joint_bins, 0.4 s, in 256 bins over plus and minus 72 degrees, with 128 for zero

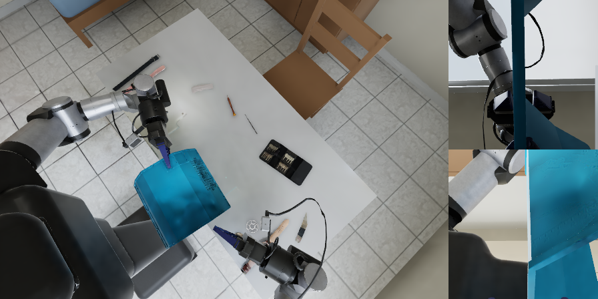R joints -47 -53 47 -51 -155 108 -114, 291 -158 201, -33 95 0, 0 0 -100, 38. L joints -32 45 -24 -71 140 96 -80, 286 91 199, -37 -93 0, 0 0 -100, 5. Camera 355 -120 892, 15 20 -97, 78 -62 -1

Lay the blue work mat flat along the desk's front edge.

129 127 128 124 128 125 129 91 128 128 128 128 128 128 128 0
